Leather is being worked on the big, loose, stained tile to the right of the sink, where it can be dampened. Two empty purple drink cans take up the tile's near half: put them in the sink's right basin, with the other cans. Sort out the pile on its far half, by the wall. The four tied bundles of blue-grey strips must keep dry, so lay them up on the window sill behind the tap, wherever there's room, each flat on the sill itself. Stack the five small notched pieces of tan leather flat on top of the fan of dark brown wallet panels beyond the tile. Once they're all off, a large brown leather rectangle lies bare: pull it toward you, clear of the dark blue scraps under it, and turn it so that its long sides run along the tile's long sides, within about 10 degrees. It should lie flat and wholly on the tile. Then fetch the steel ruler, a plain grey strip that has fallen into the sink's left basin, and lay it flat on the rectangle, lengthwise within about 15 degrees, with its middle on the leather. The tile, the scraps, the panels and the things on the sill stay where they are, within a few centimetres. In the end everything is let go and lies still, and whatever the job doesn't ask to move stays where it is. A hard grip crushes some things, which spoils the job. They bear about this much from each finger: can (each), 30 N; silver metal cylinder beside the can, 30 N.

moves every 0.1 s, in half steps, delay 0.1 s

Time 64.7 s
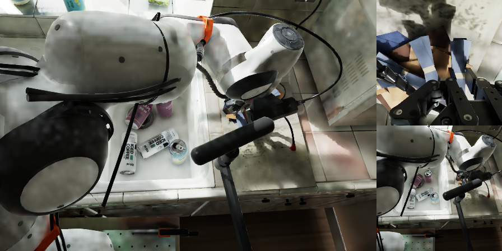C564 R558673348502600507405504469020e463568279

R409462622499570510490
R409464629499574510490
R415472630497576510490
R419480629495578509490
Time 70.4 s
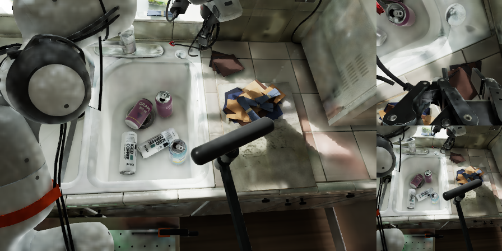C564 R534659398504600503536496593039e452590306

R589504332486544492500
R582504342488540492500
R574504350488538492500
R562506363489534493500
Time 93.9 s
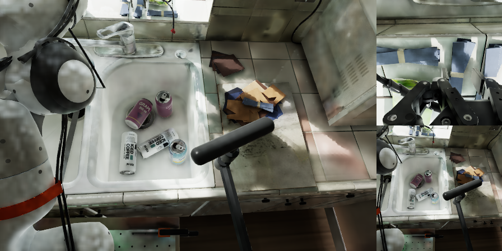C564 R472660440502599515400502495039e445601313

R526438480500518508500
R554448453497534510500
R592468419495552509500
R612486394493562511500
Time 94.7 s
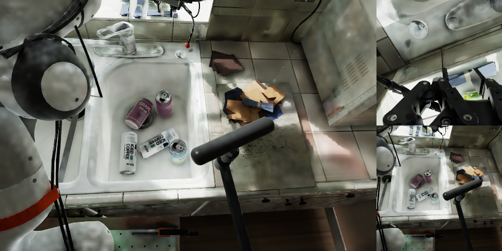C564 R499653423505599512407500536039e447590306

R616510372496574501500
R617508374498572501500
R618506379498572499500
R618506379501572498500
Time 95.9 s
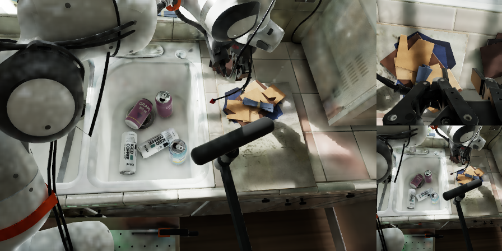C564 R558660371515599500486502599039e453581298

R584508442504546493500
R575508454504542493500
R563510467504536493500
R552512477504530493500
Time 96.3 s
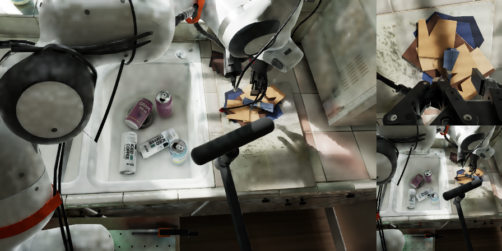C564 R570661360517598497508502600039e457582299

R536516491504520495500
R524516502504514495500
R514510508503510497500
R509504511505508497500
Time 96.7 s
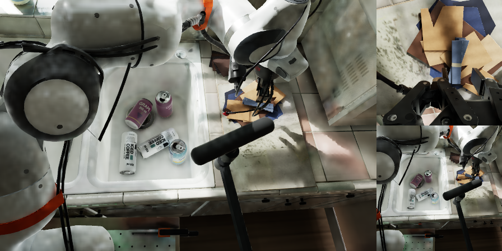C564 R575664357519598495515502599039e459584301

R509500511505506497500
R508498510504506499500
R508496510504506499500
R506496510504506499500
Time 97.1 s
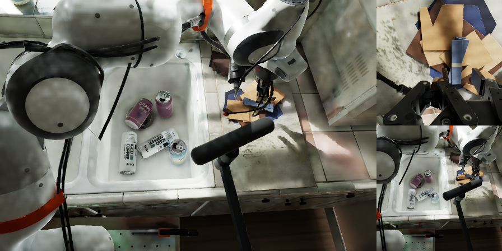C564 R575665357519598495516502599039e459584301

R506496508504506499500
R507496504
R508496502
R506498502
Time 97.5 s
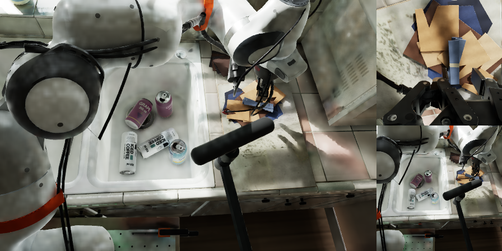C564 R575665358519598497519499598039e459585301

R503498503
R501498502
hold
hold
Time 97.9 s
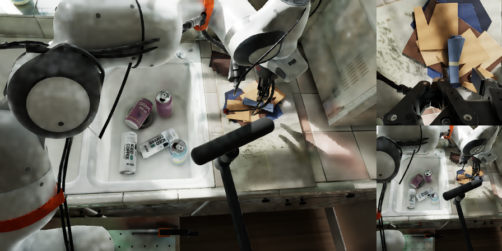C564 R576664358520598497519499598039e459585302

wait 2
R501510498
R502520499
R507540498499498502500
R511558497
R513564497
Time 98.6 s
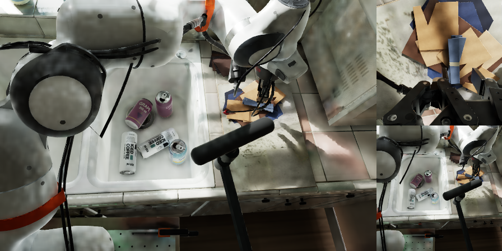C564 R576667358519598497520499598039e459586303

R513564497
R509554498499494502500
R504544499499494502500
R502532501502494501500
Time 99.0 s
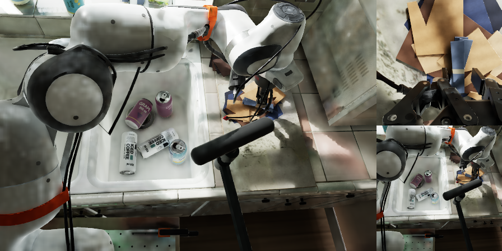C564 R579676357519598495521501598039e461590305

R501522502502492501500
R499512502502492501500
R498508501502492501500
R497504503502494501500
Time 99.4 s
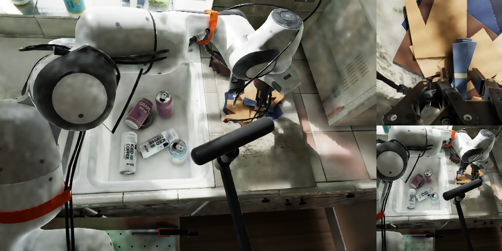C564 R579679357519598495521501598039e462591306

R495504503502494501500
R495504503502494501500
R495504503502494501500
R496504501502494501500
R496504499
R495502496
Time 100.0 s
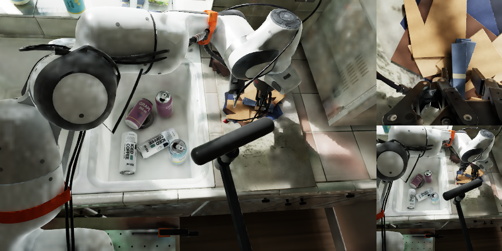C564 R579679357520598495519501598039e462591306

R494500498
R494498498
R494496500
R494494500
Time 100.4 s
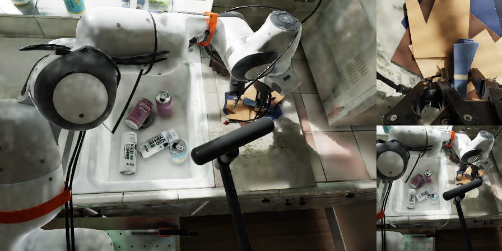C564 R580680357520598495518501598039e462591306

R493494502
R496496501
R496498501
hold
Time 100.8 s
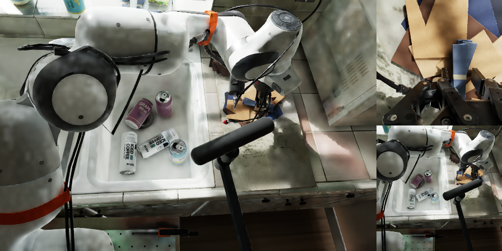C564 R579679357519598497518500598039e462591306

hold
hold
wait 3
R502500499500500500460
R502500499500500500460
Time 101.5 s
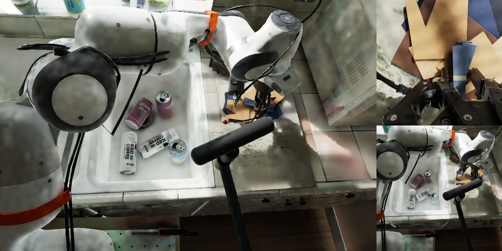C564 R579679357519598497518500598039e462590305

R502500499500500500461
R501500498500500500478
R501490498500500500478
R501480498500500500478
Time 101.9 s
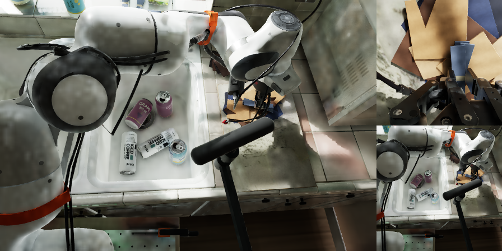C564 R579679357519598497518500598021e462590305

R498460501500498500490
R492442506498494501490
R462436527497484503490
R434436546494474507490
R400442570492462506490
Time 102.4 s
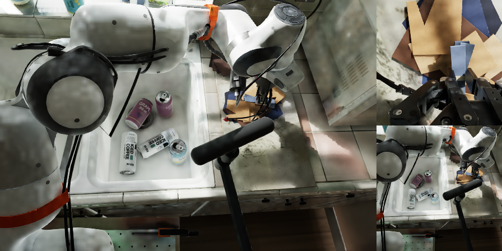C564 R577673360518598499513498599021e461588304

R379448585492454508490
R367452592492450508490
R364452596492446508490
R367452594492446506490
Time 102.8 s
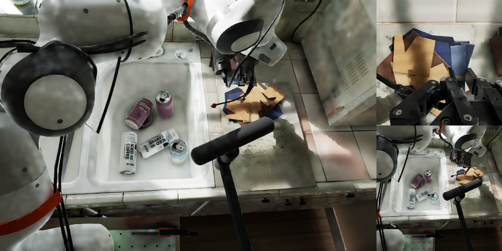C564 R559667374514599502490499599021e455584301

R369448593494444507490
R369446593494444507490
R371444591495444505490
R371442591495444505490
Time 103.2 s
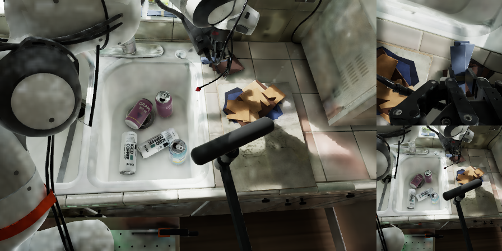C564 R537661390509599505461499592021e450582300

R372442590497444503490
R372444590497444503490
R372446590498444501490
R371452587498442501490
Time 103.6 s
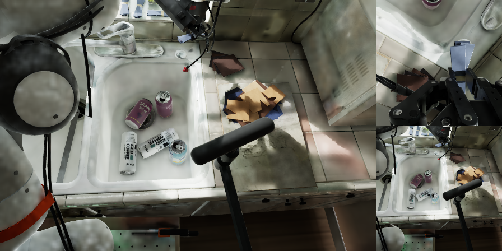C564 R516653405503600509436495576021e448582299

R371458587498442499490
R374472582499444498490
R379484579499446498490
R387500573499448496490
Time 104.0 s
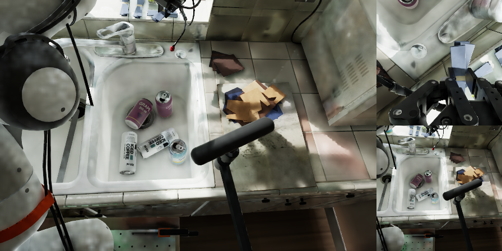C564 R492645418497599512416491553021e446583301

R390512570499450496490
R396524563501454496490
R399530558501456496490
R404536548501460498490
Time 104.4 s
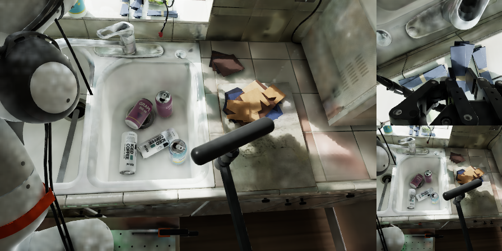C564 R473644427494599514405490529021e443586303

R407538545502462499490
R414542541502466499490
R419544540504470499490
R430548537504472499490
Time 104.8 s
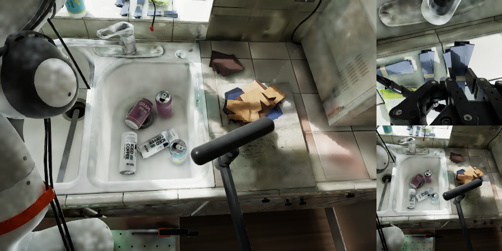C564 R459648432491599515401490509021e441590306

R439552533504476499490
R455556527502478499490
R467558522502482499490
R481558518500488500490
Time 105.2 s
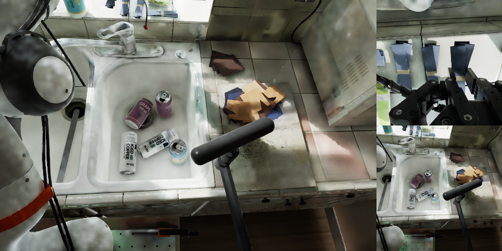C564 R449653436490598516401491495021e438592307

R491556512500492500490
R496550507
R497544503
R498534501
